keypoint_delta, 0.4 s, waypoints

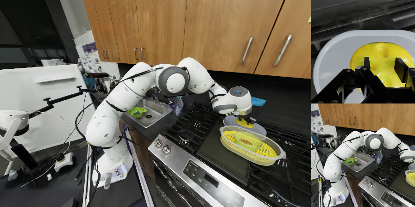R 603 460 548, 59 76 27, 43 -1 -90, 45. Camera 753, -2 47 88, 100 4 0

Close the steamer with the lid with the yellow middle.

R502500499502500497499500505
